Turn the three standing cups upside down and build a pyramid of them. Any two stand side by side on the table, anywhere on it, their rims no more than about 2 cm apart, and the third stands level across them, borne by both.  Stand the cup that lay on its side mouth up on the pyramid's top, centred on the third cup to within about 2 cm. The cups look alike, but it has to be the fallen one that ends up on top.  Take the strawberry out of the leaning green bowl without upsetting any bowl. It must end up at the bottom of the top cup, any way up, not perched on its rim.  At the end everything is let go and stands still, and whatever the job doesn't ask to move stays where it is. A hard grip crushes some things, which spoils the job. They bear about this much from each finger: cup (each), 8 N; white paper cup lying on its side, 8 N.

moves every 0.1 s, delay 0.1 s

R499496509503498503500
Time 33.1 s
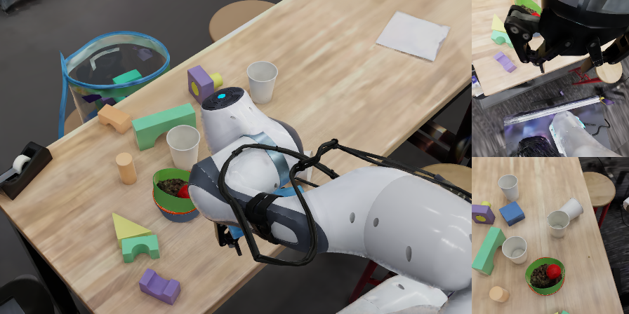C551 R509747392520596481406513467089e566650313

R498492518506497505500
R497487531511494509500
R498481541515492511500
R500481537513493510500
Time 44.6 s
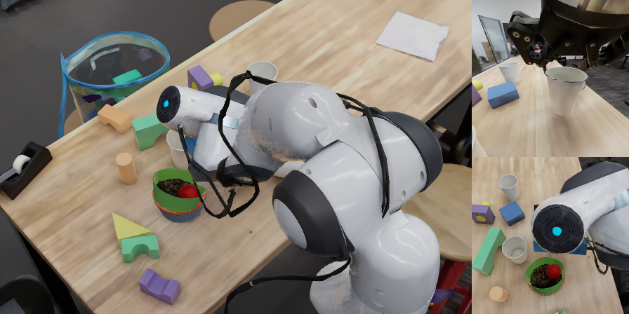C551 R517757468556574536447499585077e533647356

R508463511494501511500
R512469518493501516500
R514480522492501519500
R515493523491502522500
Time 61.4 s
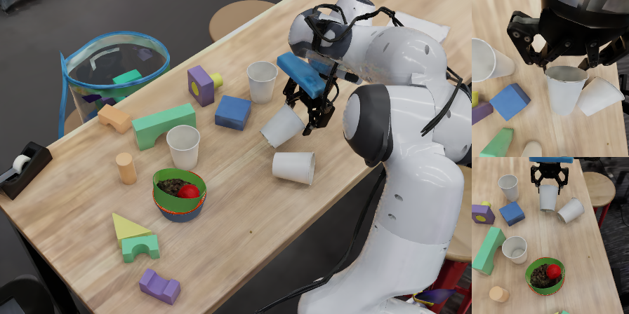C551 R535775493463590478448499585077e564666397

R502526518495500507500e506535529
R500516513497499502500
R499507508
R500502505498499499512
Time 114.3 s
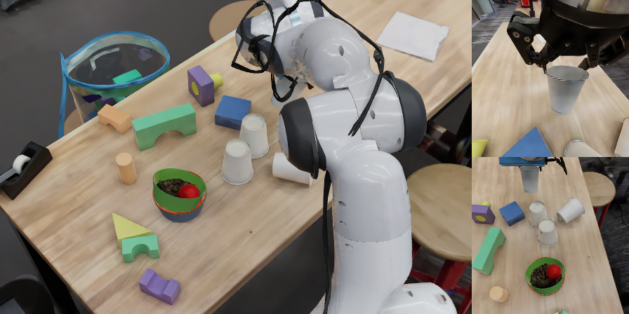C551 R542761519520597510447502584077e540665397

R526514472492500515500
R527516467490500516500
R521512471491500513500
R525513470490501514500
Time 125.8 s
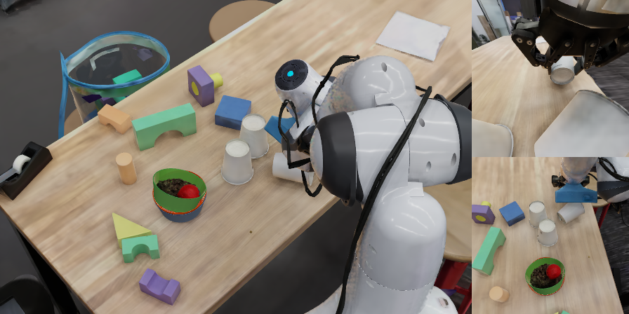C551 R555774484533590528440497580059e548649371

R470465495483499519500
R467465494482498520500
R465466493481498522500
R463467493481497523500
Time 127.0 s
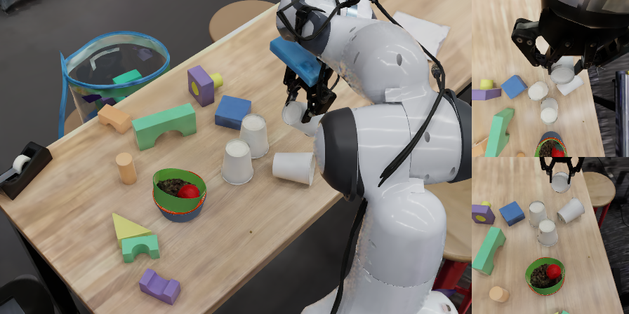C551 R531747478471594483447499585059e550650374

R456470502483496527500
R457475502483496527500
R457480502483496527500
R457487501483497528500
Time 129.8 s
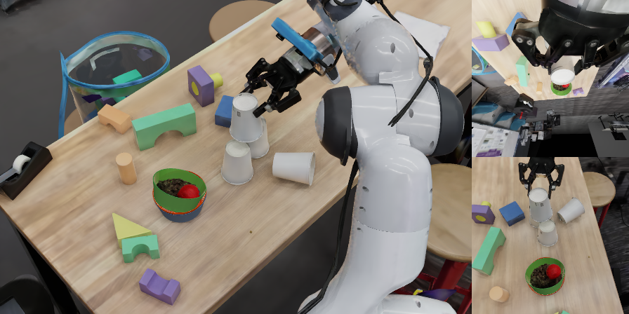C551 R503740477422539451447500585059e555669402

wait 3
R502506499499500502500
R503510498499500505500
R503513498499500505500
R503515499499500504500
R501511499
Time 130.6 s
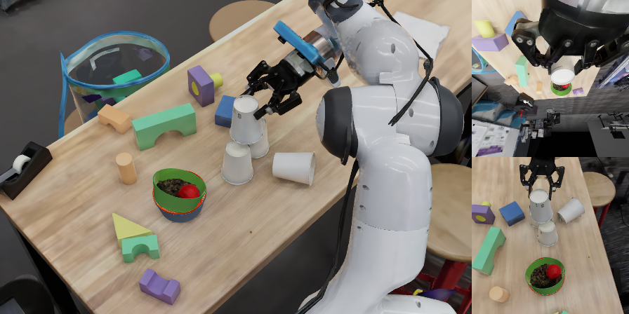C551 R504742477421537451447499585059e556670403

R500506499
R499503499500500501518
R499503499500500500518
R500502499500500500515
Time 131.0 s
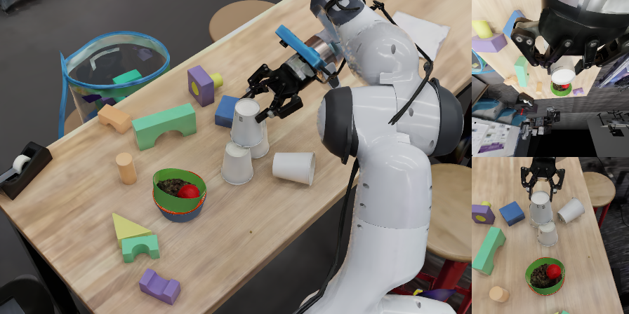C551 R504744477420535451447499585066e556671404

R500502499501500500506
hold
hold
hold
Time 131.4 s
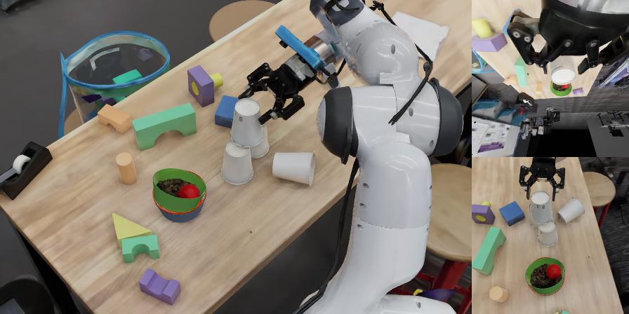C551 R504744477420535450447499585077e556671404

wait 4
R508494505
R516486510
R517483508500503496500
R516481504500505493500
R515481497500509487500
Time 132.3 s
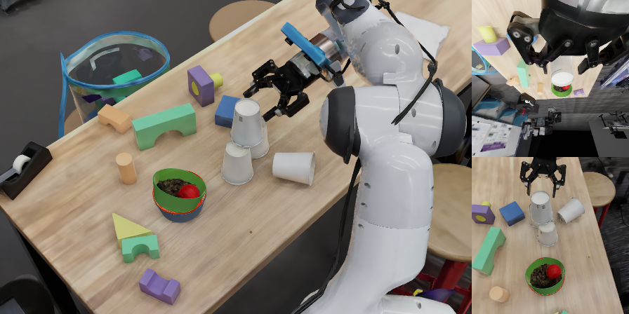C551 R507742479419536453449498586077e557671403

R514482492501513482500
R514491487501516478500
R514499482501517476500
R514510479501518476500
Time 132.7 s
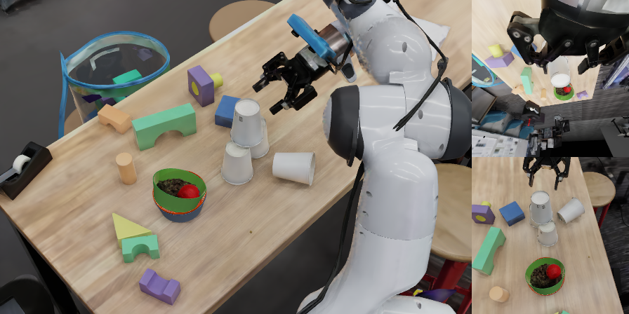C551 R512739480420547463459503591077e557664396

R513518477501518476500
R514524477501518476500
R515527477501518477500
R515527478502519477500
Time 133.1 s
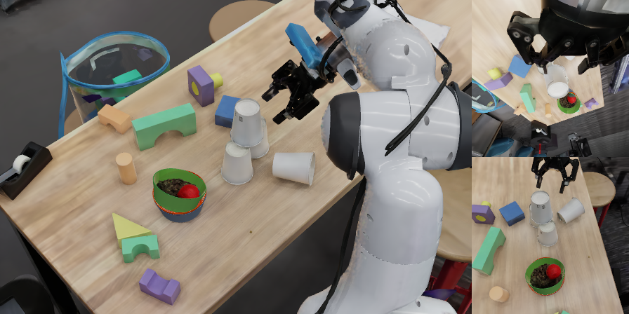C551 R516745477428565477476508597077e553654383

R516527479502519477500
R516525479502519477500
R516524480502519478500
R516523481502519478500
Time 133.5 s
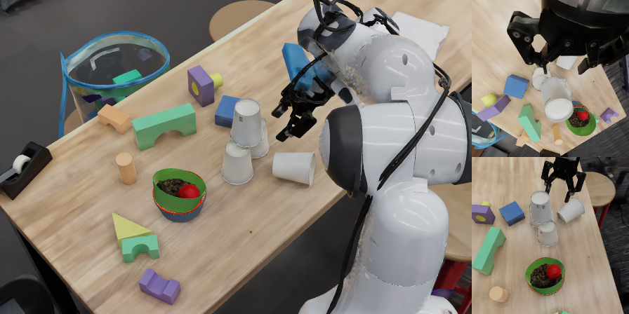C551 R520756473441581491496509600077e551649373

R515521482502518480500
R510514486502513485500
R508510488502512487500
R508508491502511488500
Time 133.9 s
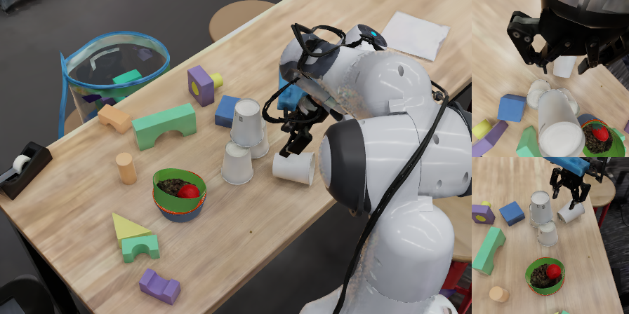C551 R524764470457590500512506599077e550647365

R507507492501510489500
R505506493501509490500
R503502495501507493500
R503501496501506494500
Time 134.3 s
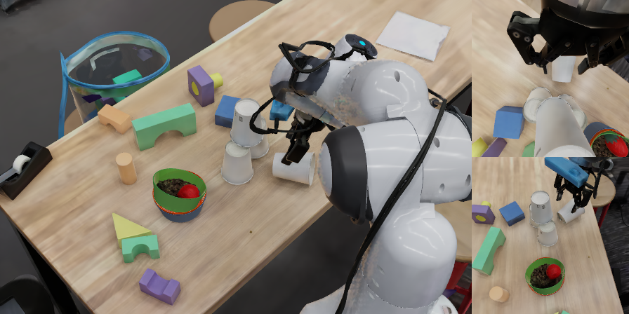C551 R527768468466594504521504598077e549646363

R503501496501506494500
R504501496501507493500
R503502496502507493500
R500499497501505495500
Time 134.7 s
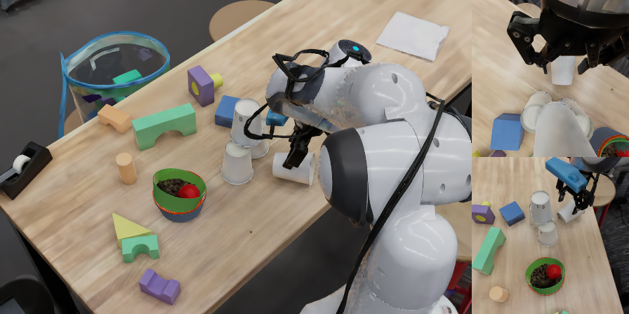C551 R529770467472596506526502597077e549646362

R499496498501504497500
R499494499501503498500
R499493500
R499493500
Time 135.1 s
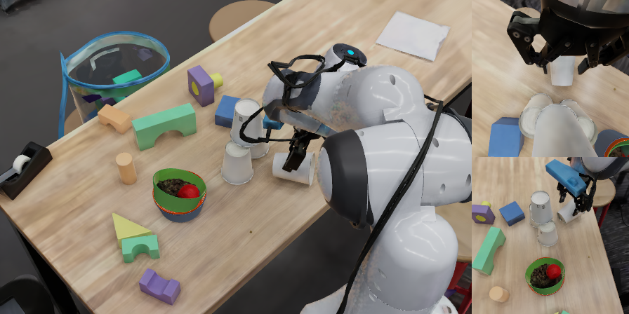C551 R529772466474596507528501596077e549646361

R499493500
R498494500
R499496499
hold
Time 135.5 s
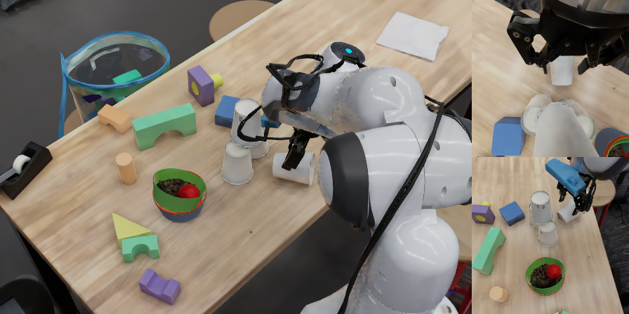C551 R528770466475597508529500596077e549645360

hold
hold
R501501501
hold
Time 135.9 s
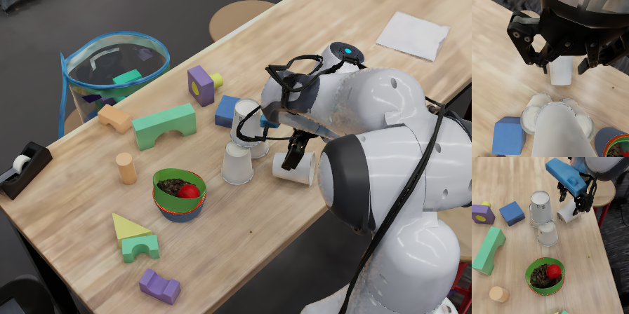C551 R528770466476597508530500595077e549645359

hold
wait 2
R501505499500497500500
R502509498500495500500
R502513498500495500500
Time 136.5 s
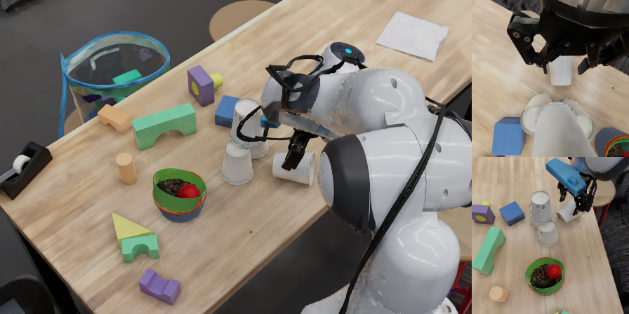C551 R528770466476597508530500596077e549645360

R502516499500496500500
R501514501500497500490
R500510502500497501490
R499506502500497501492
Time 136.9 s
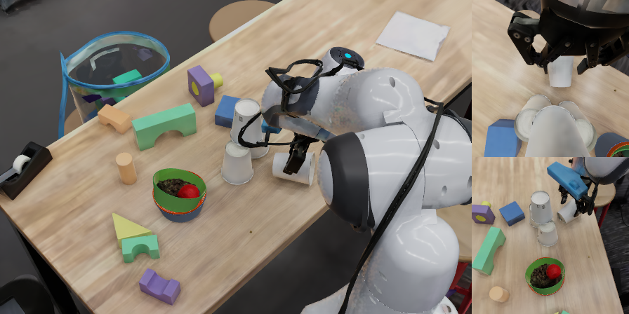C551 R529773464476597507528500596071e549645361

R499504502
R499503503
R499503503
R499503503
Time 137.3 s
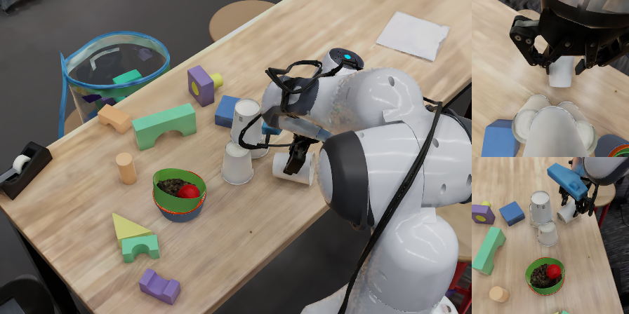C551 R529773464476597507527500596067e549646361

R499502503
R498501503
R498500503
R504498502
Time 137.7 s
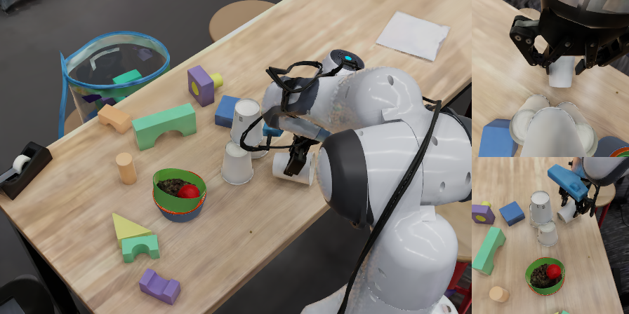C551 R529774464476597506525500597067e549646362

R509497500
R513497498
R515497496
R511501496
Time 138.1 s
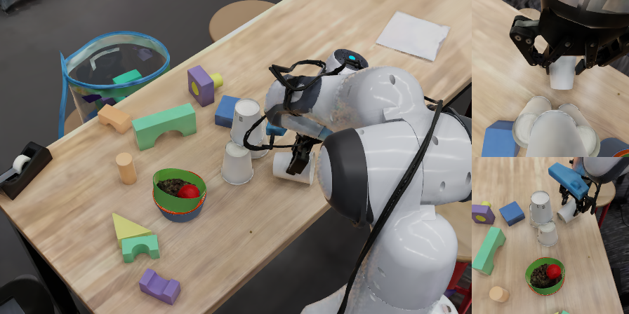C551 R531774465475597507525499597067e549646362

R507506495
R503510494
R501513494
R501512494
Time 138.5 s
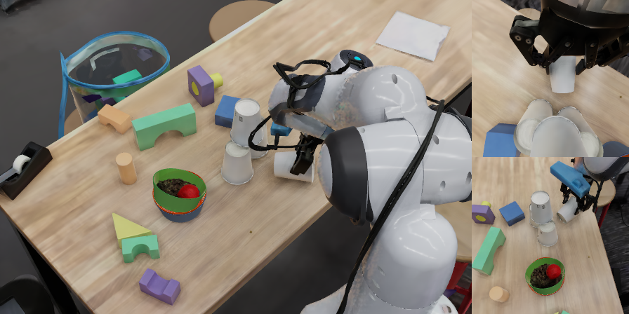C551 R533775465475597507525499597067e549646363

R502511494
R502511494
R502510494
R501497494
R500483495
R498471496500498495500
R495458497501496492500
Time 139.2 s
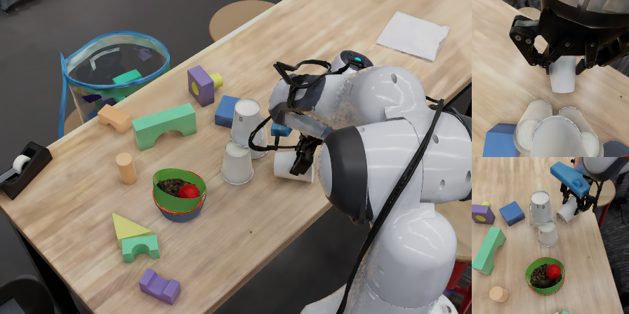C551 R533775466475596508525499597067e549646362

R490439497502494486500
R487425497503492482500
R487416496504491478500
R488413496505491477500
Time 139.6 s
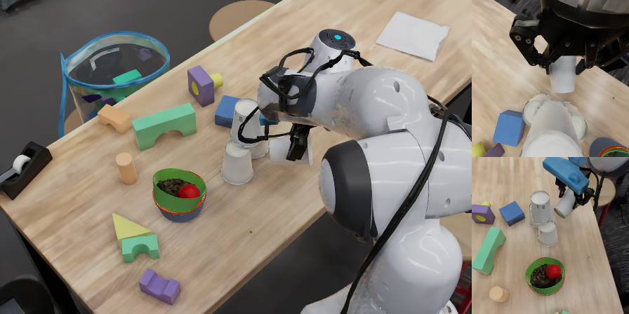C551 R529761468486599509515493599067e548645355

R491416497506491476500
R493420498506491475500
R494433499506491475500
R494444501506492474500
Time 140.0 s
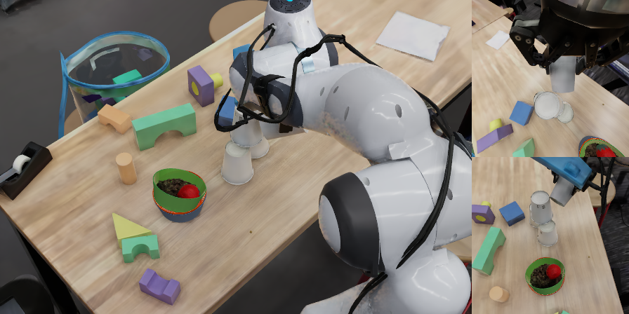C551 R523738468506599515498485599067e547644346

R494457502506492474500
R493466503507492474500
R493473504507492475500
R492477506507491475500
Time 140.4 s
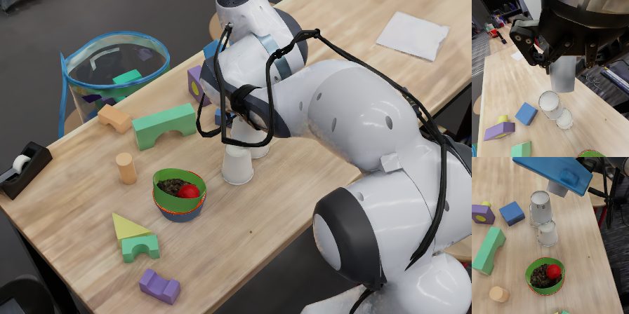C551 R519726469526594524481481596067e544644344

R491481507507491475500
R491482508508491475500
R490484509509491475500
R490484509509491475500
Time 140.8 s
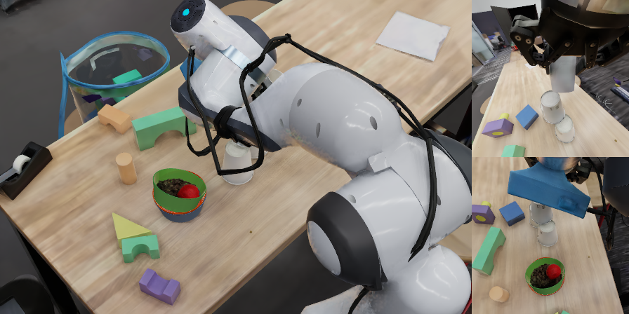C551 R515723471543584534463482591067e542644345

R489486509509491475500
R489487509510491475500
R488489510510491476500
R488490510511491477500
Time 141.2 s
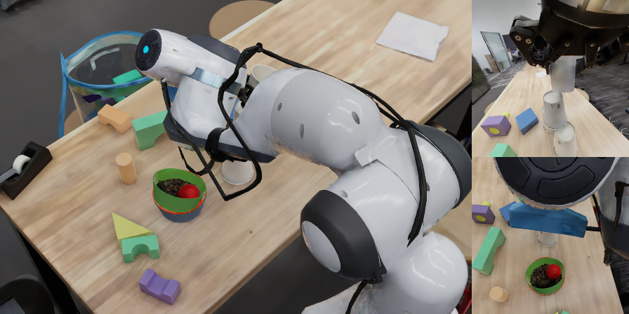C551 R510723473556569545447488584067e540644349

R492490508509494483500
R494491507509496485500
R496490506509496486500
R496490506509496487500
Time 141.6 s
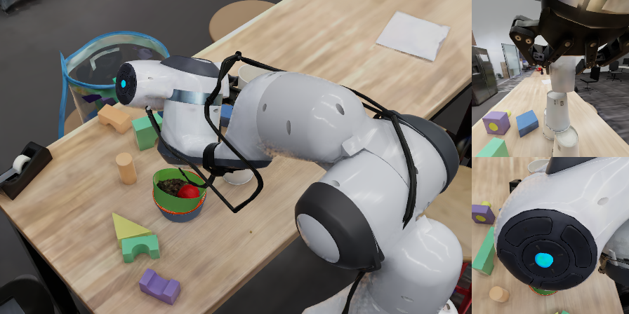C551 R506724475562557553438495578067e538645353

R496491505508496488500
R497491504508496488500
R497491504509496488500
R498491503509497490500
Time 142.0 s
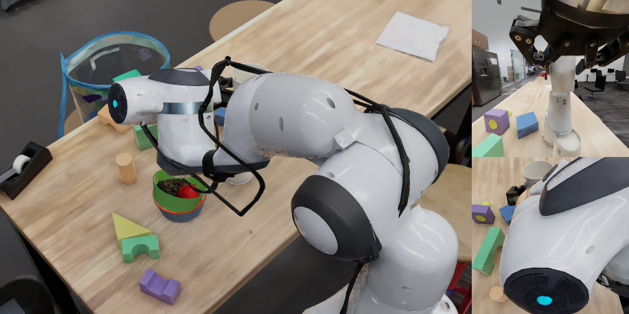C551 R504725476565549559433500574067e537646356

R499490502508498493500
R501488501507500495500
R503486500507501497500
R503485500507501498500
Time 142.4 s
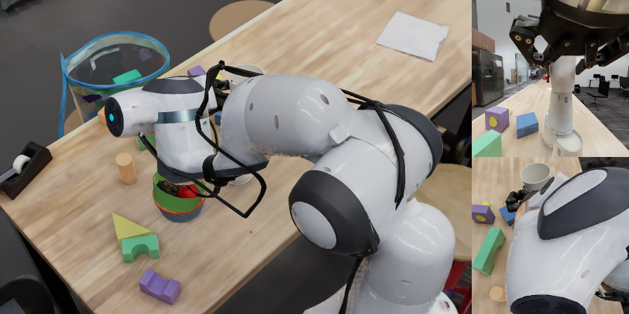C551 R503726477565545561431503572067e536646359

R503485500507501498500
R503485500507501498500
R503487500506501498500
R502491499504500499500
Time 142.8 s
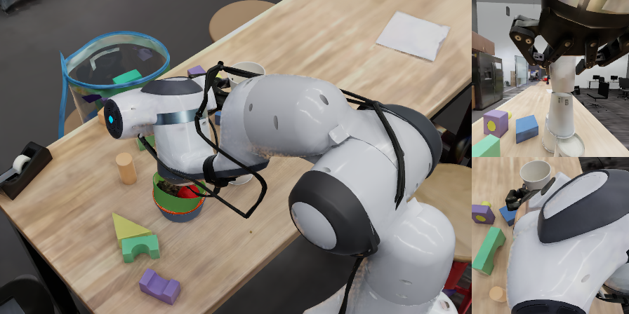C551 R503724477566542562431501573067e536646358

R502494499
R502496499
R502497499
R502499499
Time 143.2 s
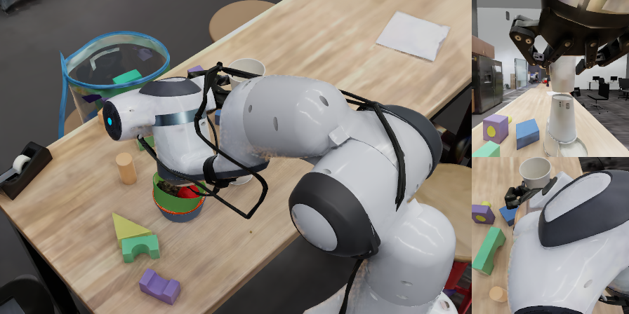C551 R503723477566540563431499573067e536646358

R502500499
hold
hold
hold
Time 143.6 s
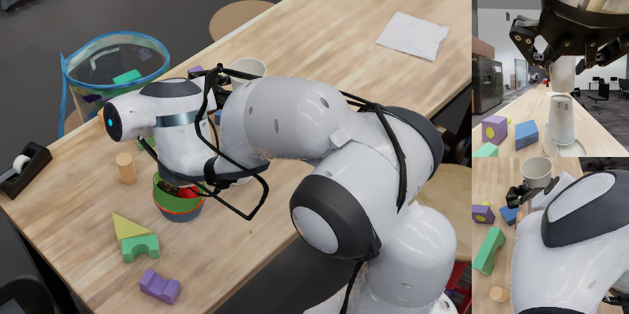C551 R504722477567539563431500573067e536646357

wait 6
R499509502503500503500
R499517502507500507500
R499520502506500506500
R500519502504500504500
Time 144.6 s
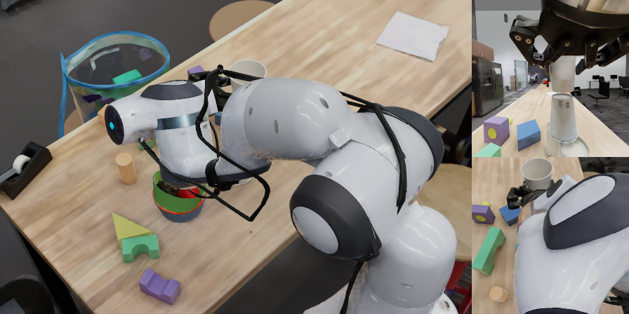C551 R504724477566539565431495573067e536646357

R500514502
R498510503
R497507504500500501522
R497506504500500501522
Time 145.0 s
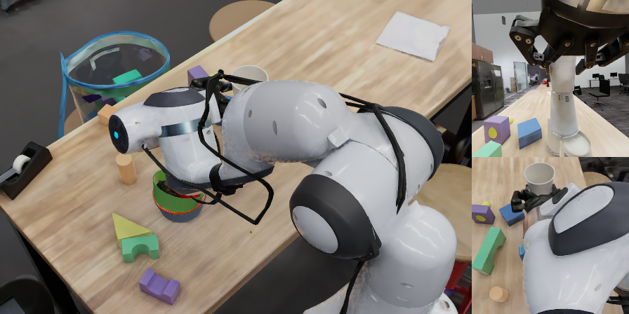C551 R504727476565538565432492573069e536646357

R497506504500500501519
R497506504500500501509
R497506504
R497504504
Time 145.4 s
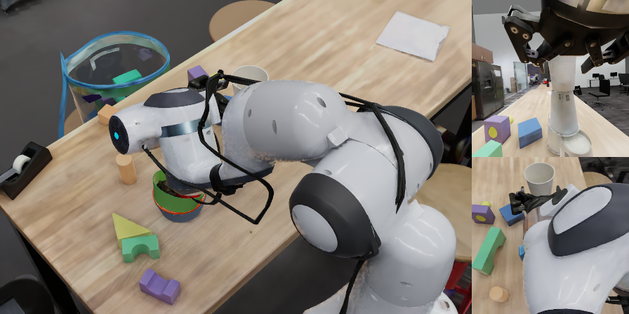C551 R504728476565538565432492573089e536646358

R498502503
R498499503
R498498502
R499498501
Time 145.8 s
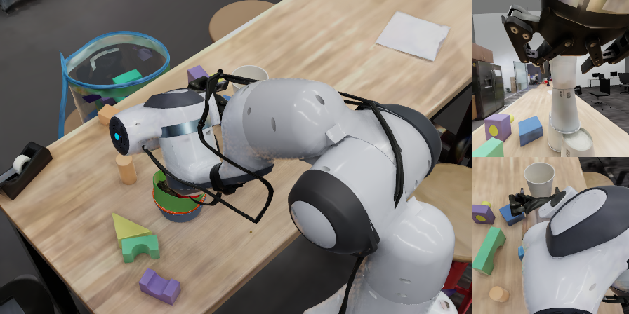C551 R504729477565539565432492573089e536647359

hold
R494492493
R487484486
R487488484498502503500
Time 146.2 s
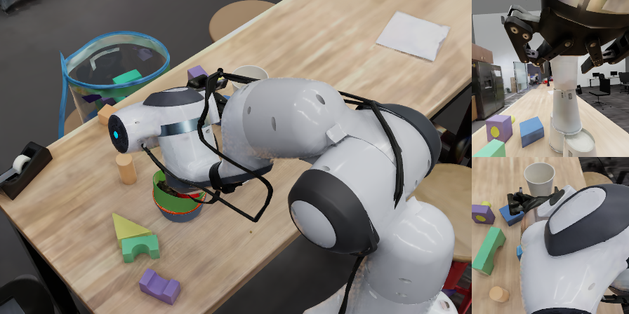C551 R503728477564539566432491572089e536647359

R490493481495504506500
R494501479492508511500
R495506478490510515500
R493509478488511518500
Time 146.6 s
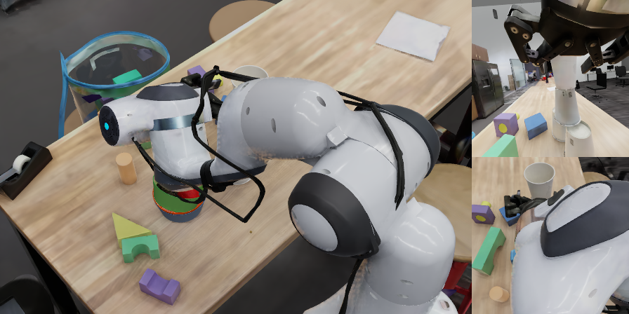C551 R499728474563546562436487576089e536646358

R492510479487511519500
R493511481487511520500
R493512481487511520500
R493512481487511520500
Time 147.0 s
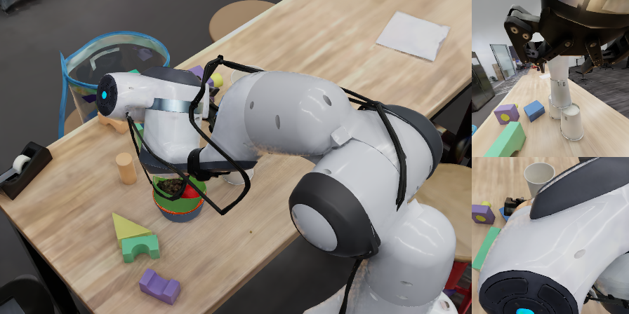C551 R496732470559565549449483584089e536646358

R493512480487510521500
R492512479487510521500
R493512479487510521500
R492511478488510521466
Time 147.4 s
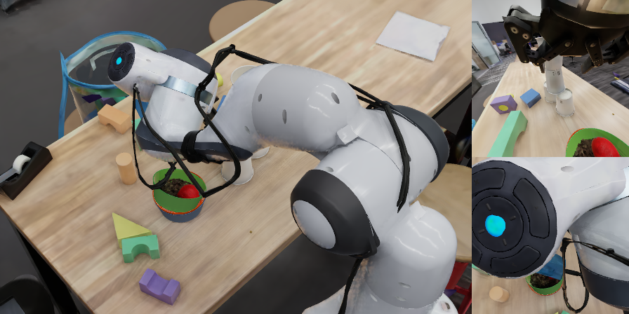C551 R493737466547582534463483591089e537646358

R492511478488510521466
R492512477488510521470
R493513476488510521480
R493514475488510521490
